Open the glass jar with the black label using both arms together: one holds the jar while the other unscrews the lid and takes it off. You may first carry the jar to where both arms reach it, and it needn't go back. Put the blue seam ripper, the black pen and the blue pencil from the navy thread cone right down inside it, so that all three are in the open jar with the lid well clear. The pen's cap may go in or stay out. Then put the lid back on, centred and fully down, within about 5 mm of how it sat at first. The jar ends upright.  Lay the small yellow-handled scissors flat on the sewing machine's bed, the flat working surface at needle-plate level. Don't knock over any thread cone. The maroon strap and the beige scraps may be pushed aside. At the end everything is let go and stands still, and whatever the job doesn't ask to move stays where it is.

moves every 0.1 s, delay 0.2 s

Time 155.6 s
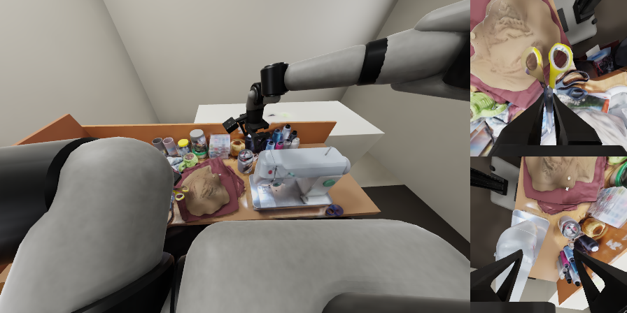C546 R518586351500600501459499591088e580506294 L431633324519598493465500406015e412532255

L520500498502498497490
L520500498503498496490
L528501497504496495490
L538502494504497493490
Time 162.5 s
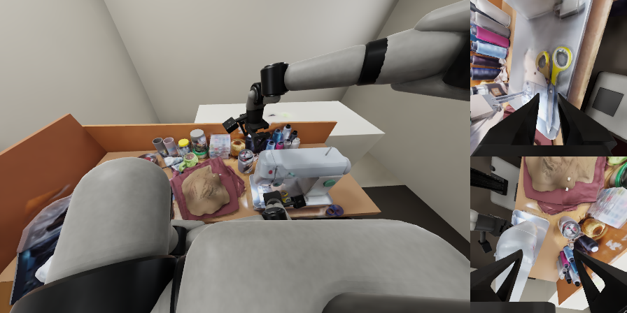C546 R518586351500600501459499591088e580506294 L546643316527576559524554419031e458600266

L467482492499509499500
L476487493500507499500
L480489494500506499500
L482488494500506499500
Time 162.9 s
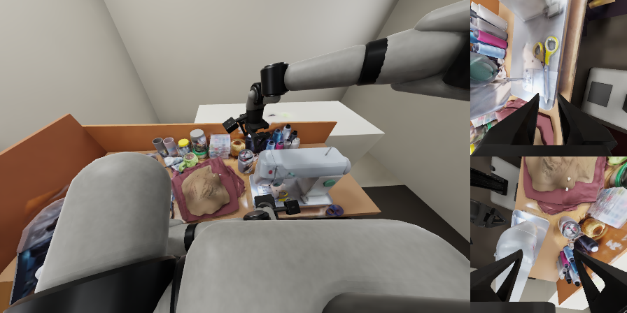C546 R518586351500600501459499591088e580506294 L538637309534577553518550415031e446593266

L484487495500505500500
L486490497500504500500
L490490498500503499500
L491491499501502499500
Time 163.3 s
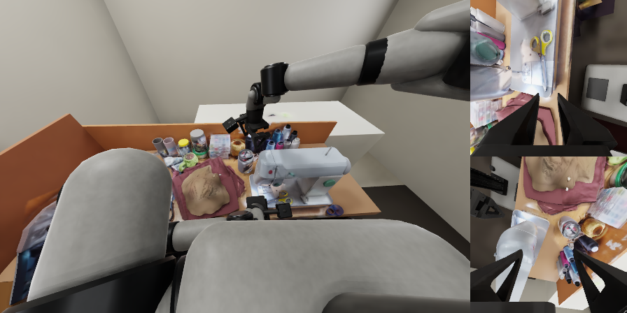C546 R518586351500600501459499591088e580506294 L530634305539578548511548413031e435584265

L494492498501502499500
L495492499501502500500e493484506
L496492501501502500500e494484508
L496490504502502499500
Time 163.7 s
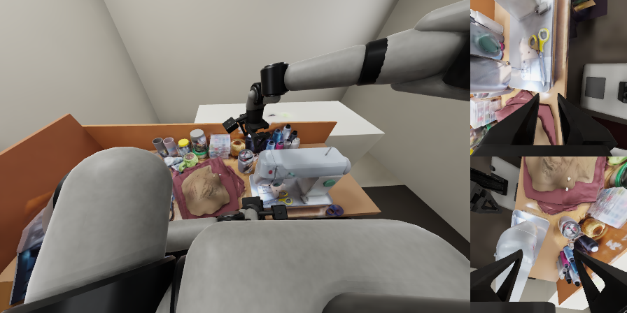C546 R518586351500600501459499591088e580506294 L527633302542579545509546412031e430579264

L495491503
L497492502
L499493502
L501493503e499493505
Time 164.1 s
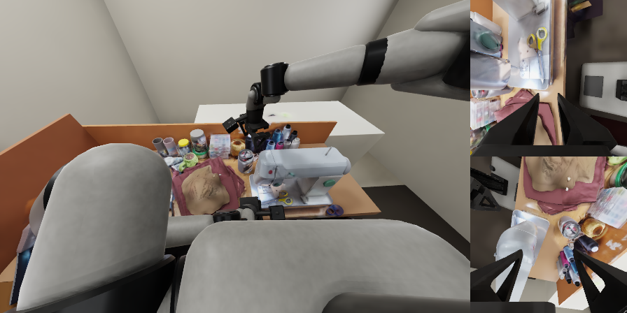C546 R518586351500600501459499591088e580506294 L525632302543579544507545411031e428575265

L501492503e499493505
L501492505503501499500
L501494504
L501496502
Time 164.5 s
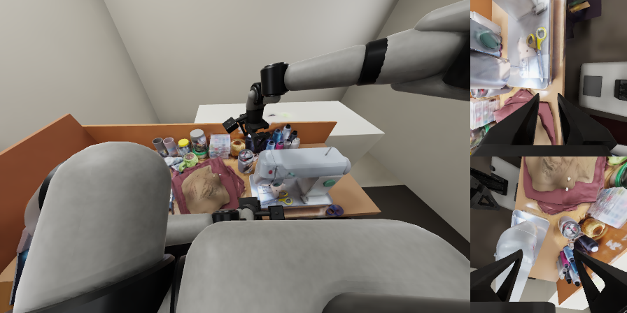C546 R518586351500600501459499591088e580506294 L525632302543579544508545411031e427574266

L500497501
L500497501
L500498501
hold
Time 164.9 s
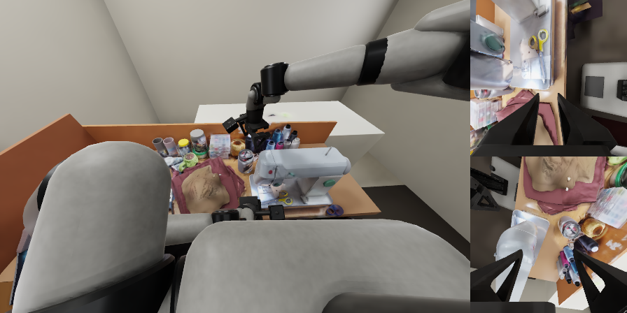C546 R518586351500600501459499591088e580506294 L525631302544578545507546412031e427573266

hold
hold
hold
hold
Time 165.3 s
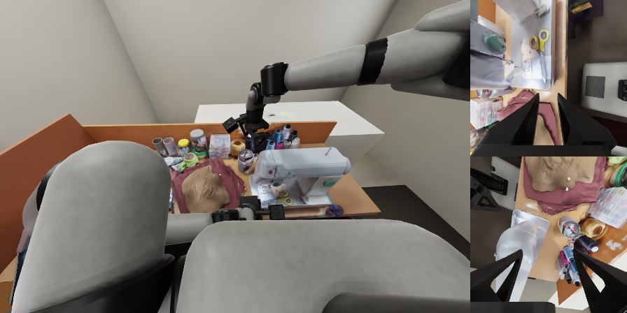C546 R518586351500600501459499591088e580506294 L525631302544578545507547412031e427573266

hold
hold
hold
hold
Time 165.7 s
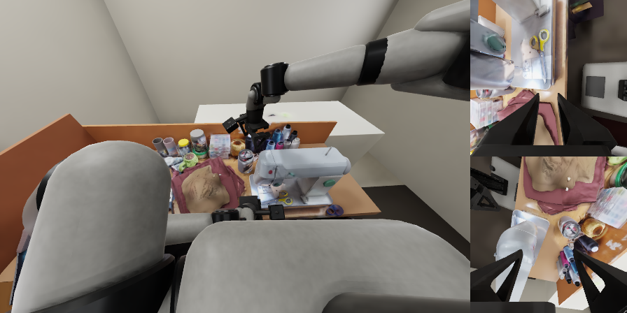C546 R518586351500600501459499591088e580506294 L525631303544578545507547412031e427573266

hold
hold
hold
hold
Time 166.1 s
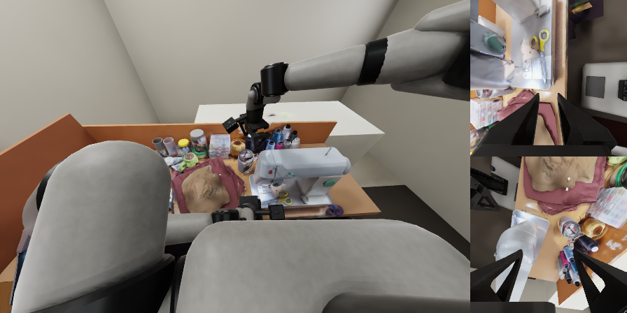C546 R518586351500600501459499591088e580506294 L525631303544578545507547412031e427573266

done
